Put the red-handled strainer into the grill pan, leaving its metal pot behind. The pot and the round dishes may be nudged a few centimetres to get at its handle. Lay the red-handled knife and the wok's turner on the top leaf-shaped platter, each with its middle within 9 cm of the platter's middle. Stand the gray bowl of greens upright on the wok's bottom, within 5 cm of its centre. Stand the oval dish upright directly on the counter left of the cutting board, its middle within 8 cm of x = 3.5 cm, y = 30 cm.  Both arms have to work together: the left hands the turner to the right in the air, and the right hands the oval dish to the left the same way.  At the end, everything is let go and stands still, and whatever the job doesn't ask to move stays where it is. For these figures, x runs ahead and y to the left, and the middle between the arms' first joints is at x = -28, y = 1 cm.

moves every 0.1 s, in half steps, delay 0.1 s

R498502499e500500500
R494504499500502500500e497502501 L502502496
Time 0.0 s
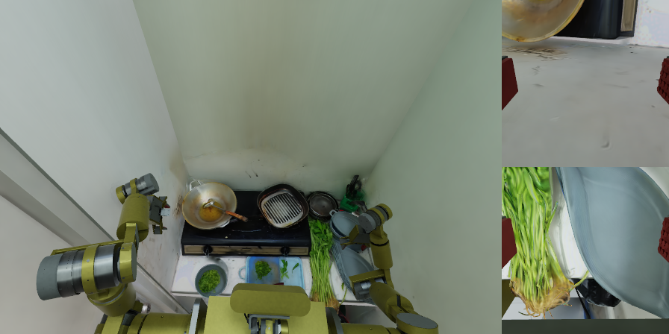C550 R620790361498600501600502493085e629761315 L408739374503595530500530405084e436623286

R485506499497508501500e493502501 L502502496
R476512498496510500500e490502501
R471516498496512500500e487506500
R464520494496516500500e483508498
R456522492496518498500e480508498
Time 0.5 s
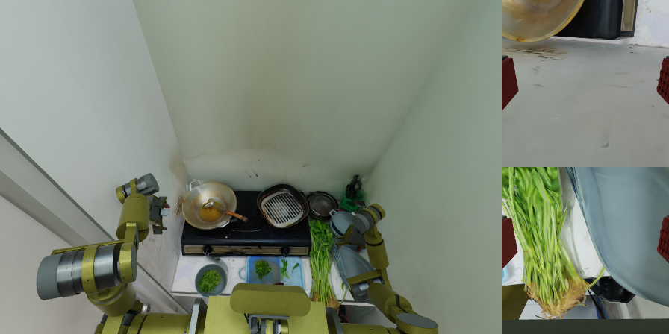C550 R614793361498600499599502483085e627762315 L408739374503595530500530405084e436623286

R452524492495520497500e478508499
R446526491494522499500e473508499
R440528488494524499500e471510498
R435528485495526497500e471510495
R434528483496526495500e468510496
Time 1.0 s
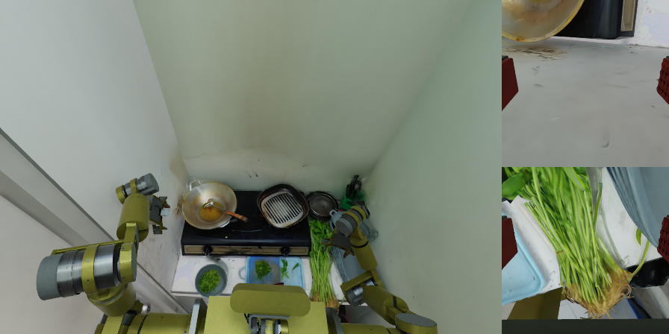C550 R601799359499600495593499463085e621764314 L408739374503595530500530405084e436623286

R431528481495526497500e467510494
R426528478495528497500e465510493
R427526474497528496500e465510493
R427526472497528496500e466510491
R427524472497528496500e465508493
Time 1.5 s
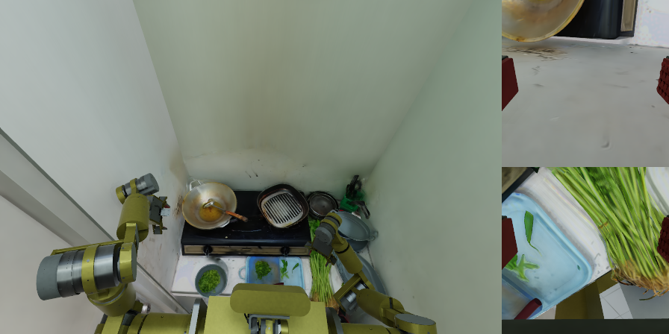C550 R579808353501600491576493436085e611767313 L408739374503595530500530405084e436623286

R428522470498528495500e464506492
R427522467500528496500e464506492
R430518466499528497500e466506491
R430516465499528497500e465504490
R434514466501526498500e466504491
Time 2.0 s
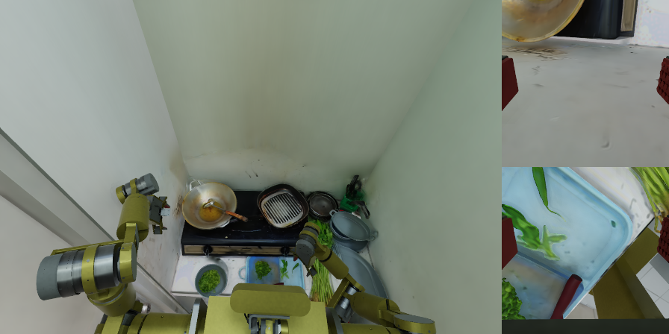C550 R560813345502599490554490416085e601769311 L408739374503595530500530405084e436623286

R440512468501522498500e469504490
R446510469501522498500e471502491
R450506471501522498500e474500493
R455506473501518498500e476500494
R462504477501514498500e479500493
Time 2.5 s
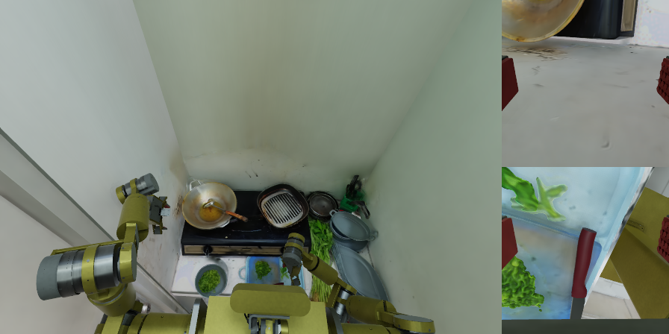C550 R544816337502600491532491406085e593769308 L408739374503595530500530405084e436623286

R469504478500512500500e482500495
R476502482500510500500e488500496
R483502489500508500500e490500497
R491500495e495500497
Re498500499
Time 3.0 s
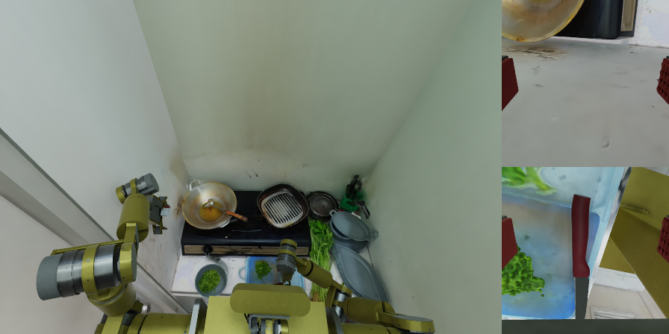C550 R537817332501600492522492403085e590769307 L408739374503595530500530405084e436623286

hold
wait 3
R496512498500500500460
R490522497500500500460
R488526496500500500463
R488524496500500500483
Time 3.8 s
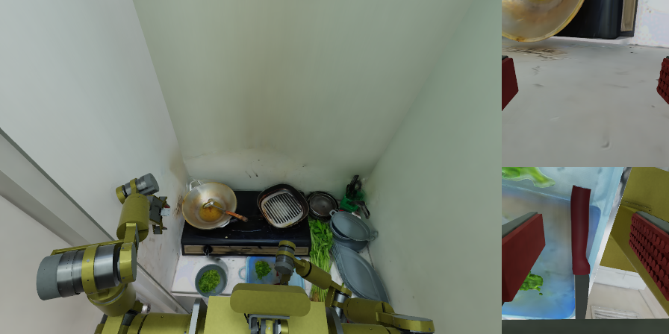C550 R535820332501600492522492403046e589770306 L408739374503595530500530405084e436623286

R488524496
R488524496
R490524497
R490524497
R490520497
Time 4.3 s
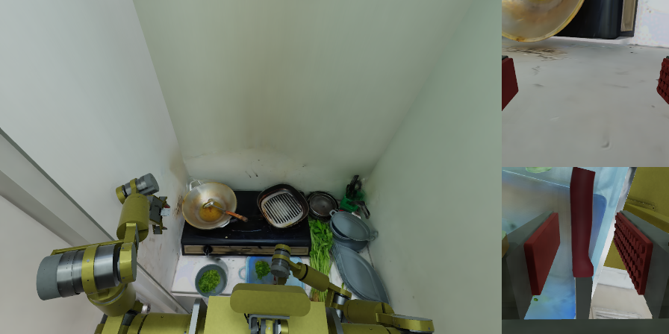C550 R531826331501600492521492403037e589771304 L408739374503595530500530405084e436623286

R490520497
R488524496
R488526496
R490524497
R492518498
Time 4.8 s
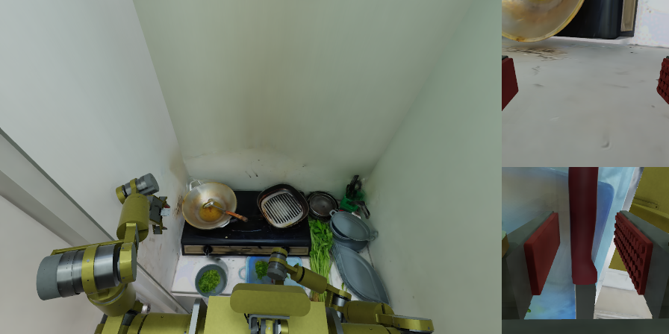C550 R529833330501600492521492403037e589772303 L408739374503595530500530405084e436623286

R494510499e486502488
R496506500e484504487
R497504496498500499463
R500502500498500499463
R500500500500500500475
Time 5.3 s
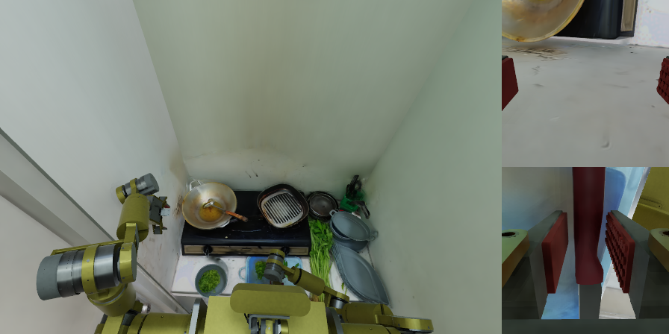C550 R527835330501600492522492403023e586772301 L408739374503595530500530405084e436623286

R500498500500500500481
R500500500500500500481
R500500500500500500481
R504478500
R512458502
R527438510
R539426517
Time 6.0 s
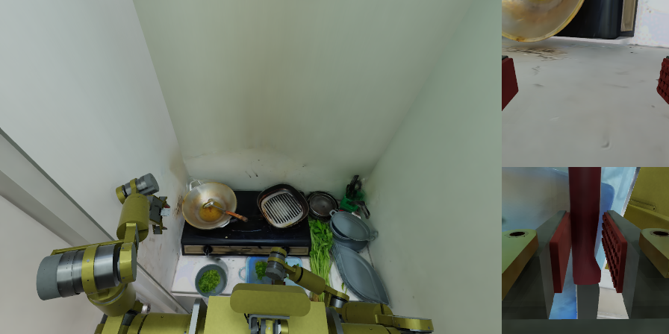C550 R530829330502600491522491403020e587772302 L408739374503595530500530405084e436623286

R547428528
R554434531
R554436531
R554436531e533472548
R540450526e537472545
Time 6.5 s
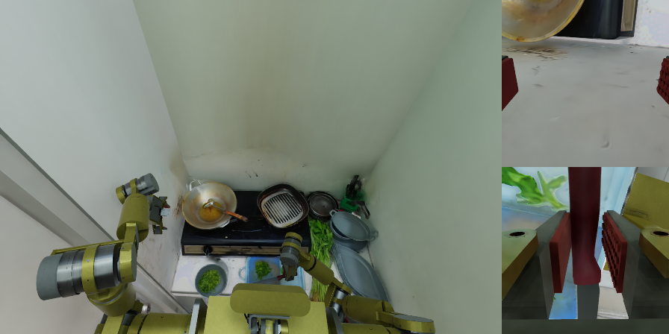C550 R543810337502600491522491403020e589768309 L408739374503595530500530405084e436623286

R533464523
R517482511
R503496504e510494507
hold
hold
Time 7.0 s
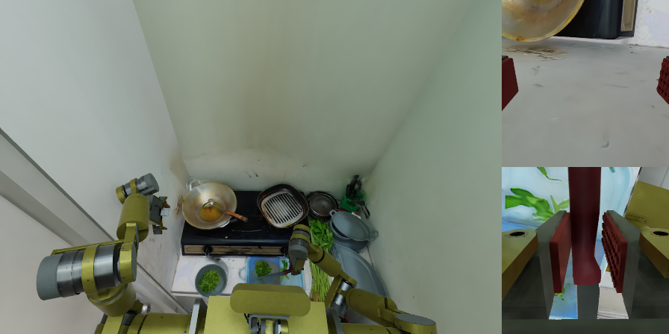C550 R549804340502600491522491403020e595764315 L408739374503595530500530405084e436623286

hold
hold
R504498505e503500499
R514496517502508501490e505504498
R527496530504516505490e510508494
R542494541503522506490e515510490
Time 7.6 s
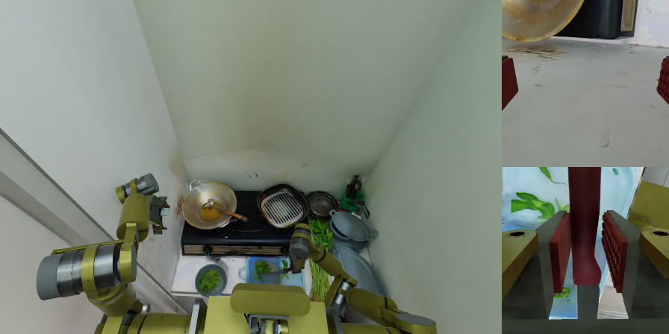C550 R550803343500600492518492402020e596764315 L408739374503595530500530405084e436623286

R557494549502530508490e517512489
R578494554504536509490e519514485
R598498551503542506490e521516482
R613502543503546504490e520516479
R632506529503550504490e522518476
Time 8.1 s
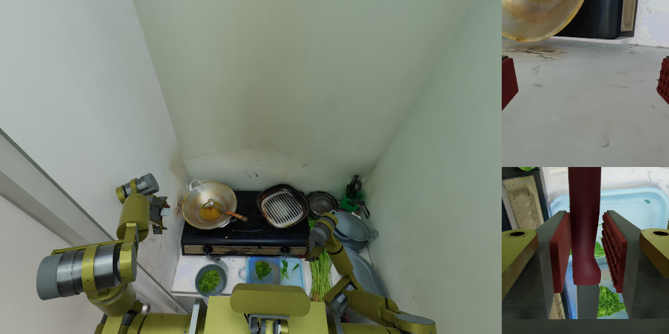C550 R571802357492600497486496401020e600767311 L408739374503595530500530405084e436623286

R640512510501552503490e521518473
R642516490498552499490e519516474
R641516474496552498490e516516475
R633518456496550498490e514514474
R623520441495548497490e513514473
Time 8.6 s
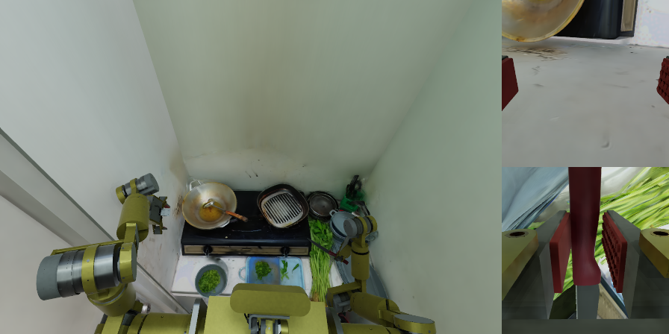C550 R609805356492600501441496419020e605772305 L408739374503595530500530405084e436623286

R607518433492544498490e511512476
R584514437494538499490e508508481
R566512440494530499490e507508483
R546508452494522499490e504506488
R526504473498514499490e502504492
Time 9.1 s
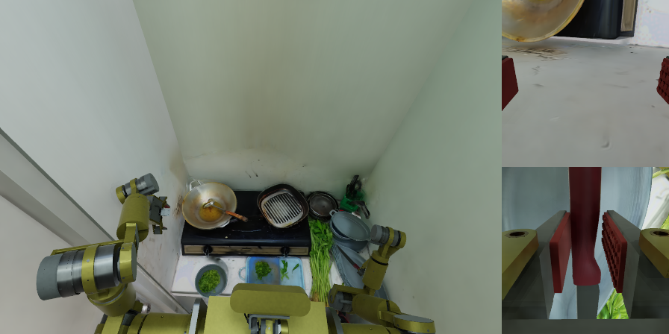C550 R634810339494600497417493444020e608774300 L408739374503595530500530405084e436623286

R509502491e500502496
hold
hold
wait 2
R503510495
R507520490
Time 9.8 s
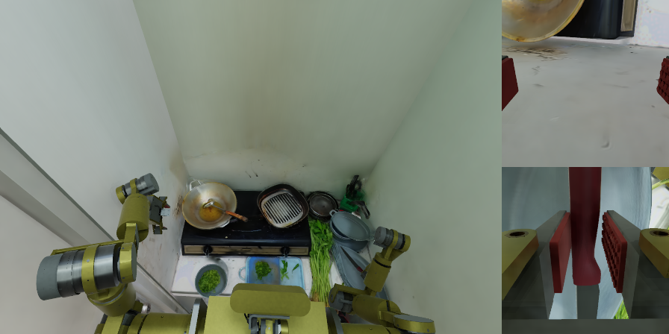C550 R636810337494600497415493448020e608775298 L408739374503595530500530405084e436623286

R508524489
R508524489
R506520489
R505520491
R507522490e489506487
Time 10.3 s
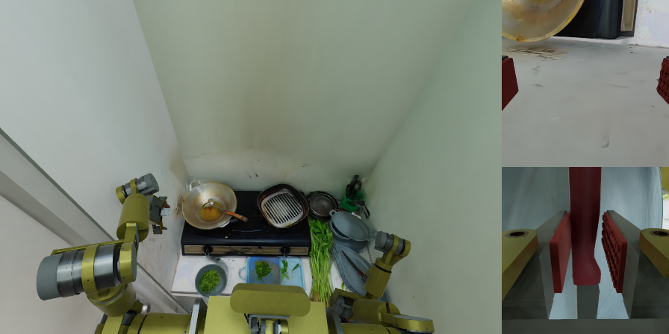C550 R638816334494600497415493449020e608777293 L408739374503595530500530405084e436623286

R508524489e489506487
R507524488
R507524488
R508524489
R505514491
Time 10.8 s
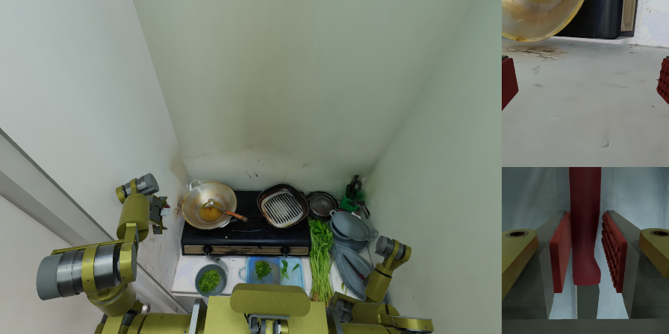C550 R641822331494600497414494449020e607779289 L408739374503595530500530405084e436623286

R503506495
R503506499
R501504498498498499514
R500502500498498499513
R500500500500500500512
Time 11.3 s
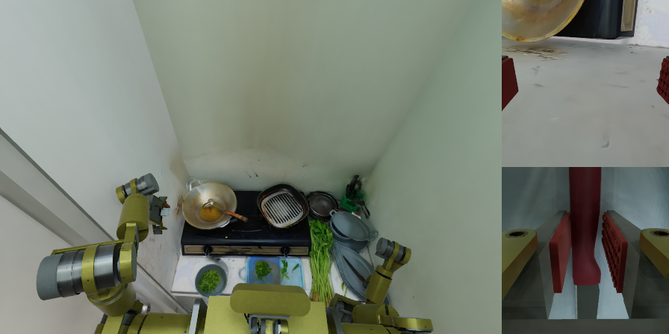C550 R641824330494600496415493448024e607780287 L408739374503595530500530405084e436623286

hold
hold
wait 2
R497480505500500500505
R495460509500502500505
R489438521502506501530
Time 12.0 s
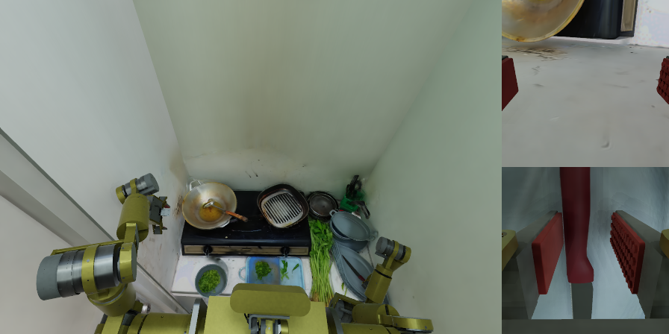C550 R640822330494600496415492448033e607779290 L408739374503595530500530405084e436623286

R481422531502508501528
R476422539501512498519
R472422544501518498500
R469424545502518501500e471448575
R472426544502516501500e469444570
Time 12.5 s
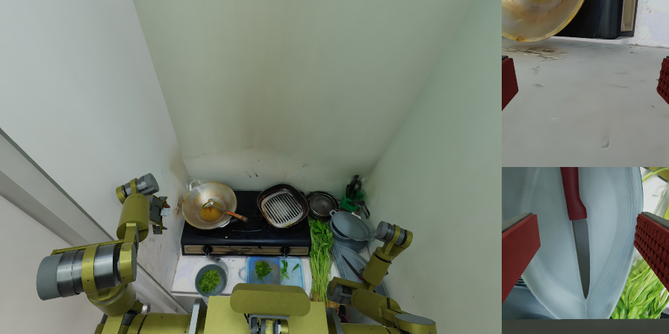C550 R635802339494600497409493459062e606770306 L408739374503595530500530405084e436623286

R476442535502512501500
R485460524503508499500
R491480513
R497494505
hold
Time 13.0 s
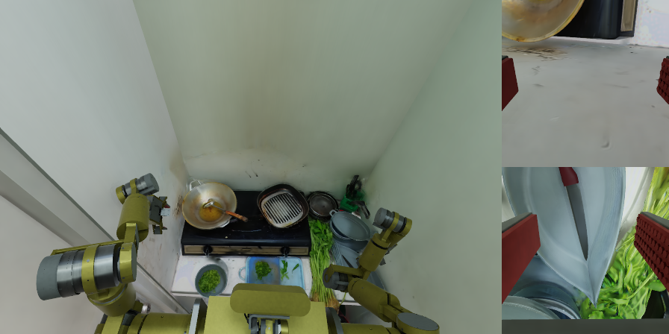C550 R631791345494600498406494467062e601761316 L408739374503595530500530405084e436623286

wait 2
L511506506501504498500e500502504
L541518520503512495500e502506517
L582534533503522490500e505512532
L618548543503530486500e506518547
L643556543506534481500e506522556
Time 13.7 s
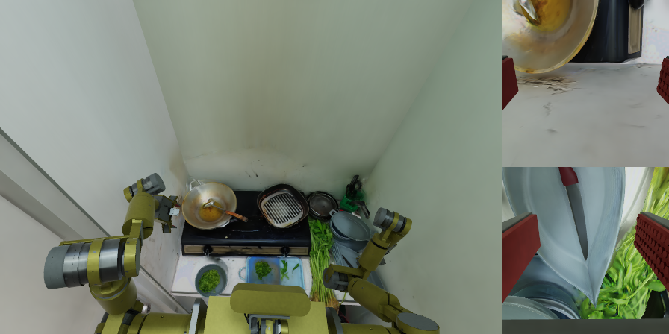C550 R631791345494600498406494467062e601761316 L422744379513594531490533406084e437625291

L663560539508536477500e506528560
L668558530508534477500e508532561
L664554521507530474500e509534559
L654548511506524476500e507534554
L627536505506518481500e504530543
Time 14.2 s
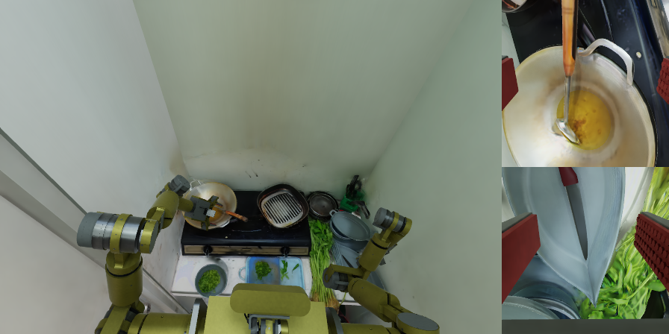C550 R631791345494600498406494467062e601761316 L465758388543585531470545416084e439632306

L598524501504512484500e502524533
L557516499501506489500e503516520
L519506499e502506508
hold
hold
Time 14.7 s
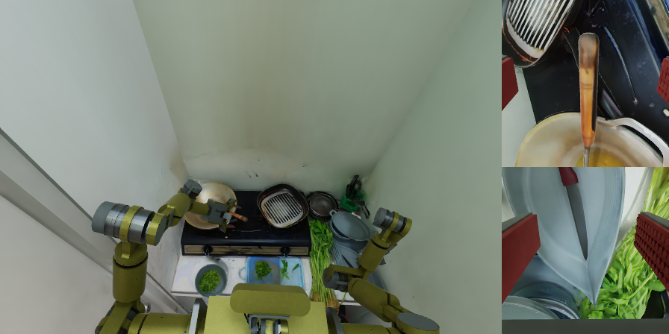C550 R631791345494600498406494467062e601761316 L483763389553579529468551420084e439637313

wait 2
L504512505502500501460
L509522509502500501460
L510524507500500500467e467506528
L510524507500500500487e456506531
L511520506499500497505
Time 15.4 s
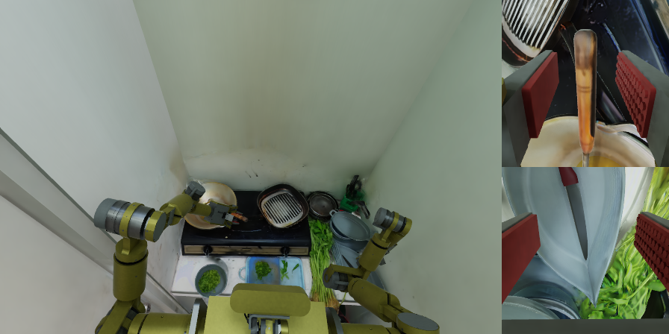C550 R631791345494600498406494467062e601761316 L485767390552580530467551421039e437638316

L510520507500498500505
L512522507
L513522509e463514530
L513524509e454514534
L519520508
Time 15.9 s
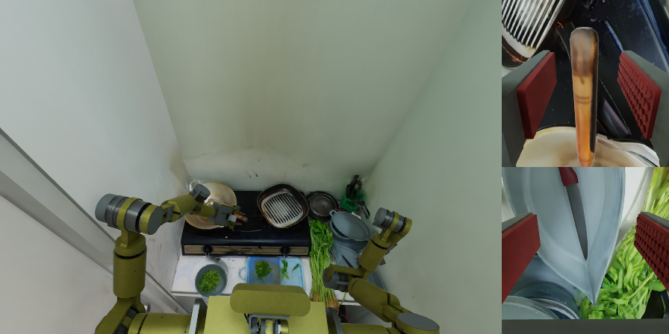C550 R631791345494600498406494467062e601761316 L488773393552580530468551420042e433642322

L510524507
L509518505e480514521
L506510501e473510517
L506506501
L504504500500500500460
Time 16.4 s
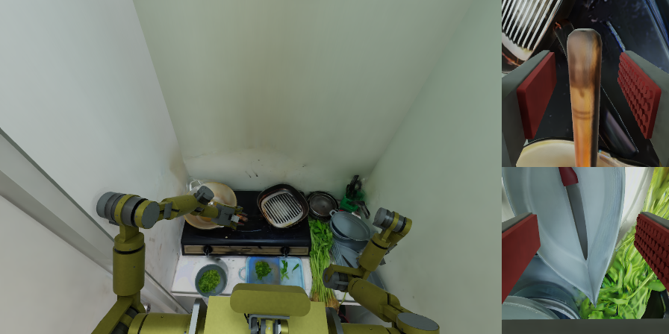C550 R631791345494600498406494467062e601761316 L490778394552580530468551420042e428645327

L500500500500500500460
L500498500500500500469
L500500500500500500480
L500500500500500500480e491502504
L500500500500500500480
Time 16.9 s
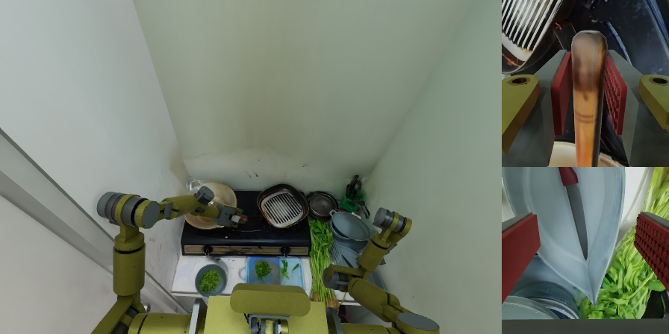C550 R631791345494600498406494467062e601761316 L490778394552580530468551420020e428645327

L500480496503500504490
L500462491503500506490
L501442485508500511490
L501430478512500516490
L501442482512502516490
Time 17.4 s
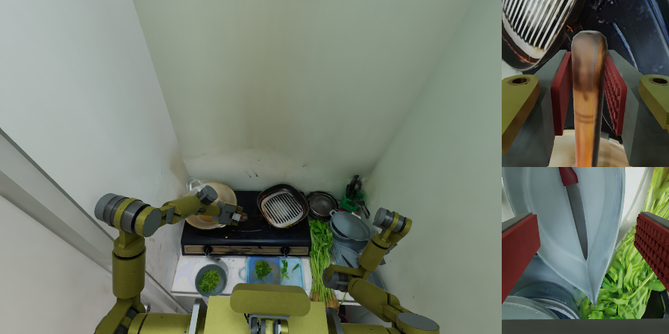C550 R631791345494600498406494467062e601761316 L491768393547581534467552422020e433639318

L499458488509502512490e522474443
L500478496504500505490e499486477
L502494496
hold
hold
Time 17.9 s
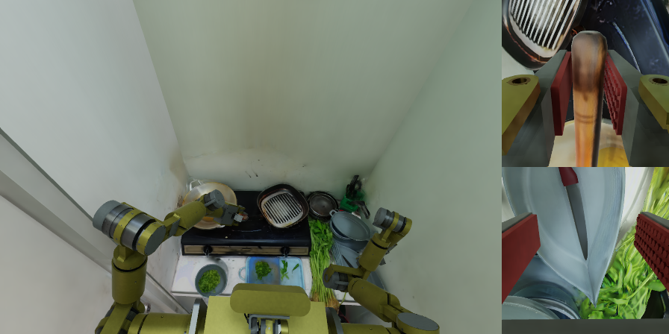C550 R631791345494600498406494467062e601761316 L491761389542583537462553425020e440634306

hold
L513504484502512505490e501500498
L540518440505538516490e510500490
L562532390510568528490e517500482
L569540360513588534490e520500476
L564536362514590533490e519502478
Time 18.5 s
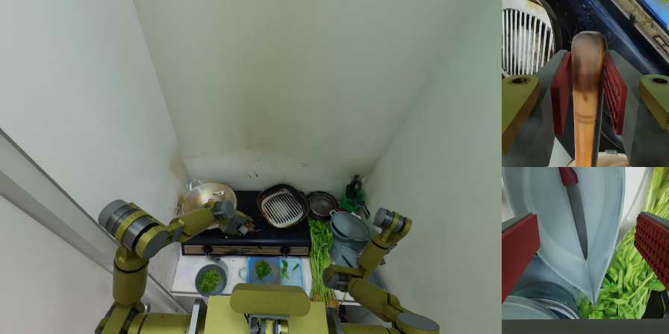C550 R631791345494600498406494467062e601761316 L500766373541587526430549448020e442633304

L547526384512576525490e515502481
L529516425508550514490e508500489
L511506472504518505490e503500495
L503500495
hold
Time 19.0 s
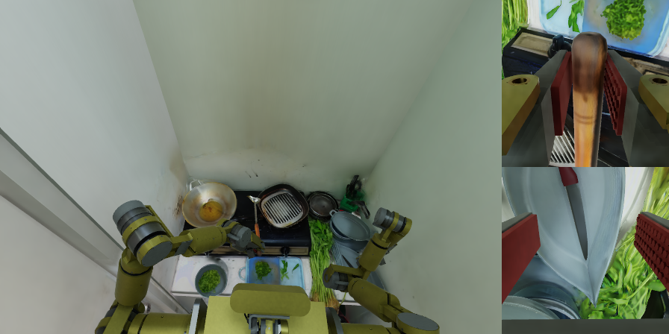C550 R631791345494600498406494467062e601761316 L509771351537592514408538491020e445634300

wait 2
R499500506e501498503
R494494524503496499500e501494507
R487486545507490499500e501488512
R478480570512488499500e501482519
R466474588513486500500e501478523
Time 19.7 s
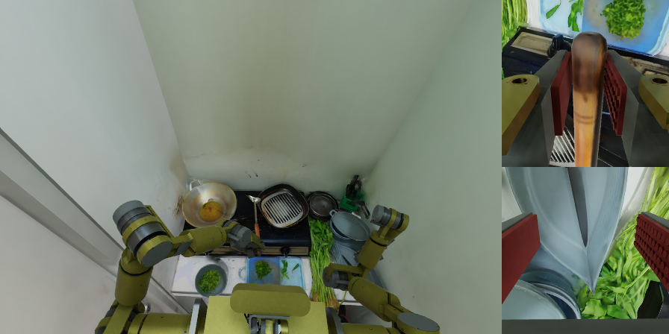C550 R629789352494600501407495463062e602759318 L509771351536592515408538491020e445634300

R450466600514482499500e501472528
R434456610516478500500e499466531
R414450613517476502500e500460534
R395446609515478506500e500456534
R378442600514476508500e499450536
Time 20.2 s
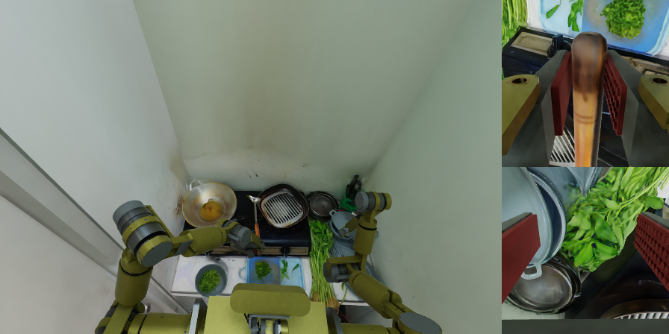C550 R613780378492599514415500448062e602752325 L509771351536592515408538491020e445634300

R362440582511478508500e497448535
R351444565507478508500e497442535
R342448544501480510500e495438534
R342458519496484512500e494436531
R345464496492488511500e494432528
